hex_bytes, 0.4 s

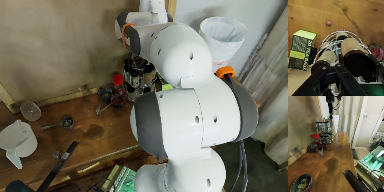R 29 632 668, -2 100 0, -84 -2 -55, 44. Camera 898, 1 78 63, 100 -2 0

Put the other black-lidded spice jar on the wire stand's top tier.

7DE7FE8238067F5801B27
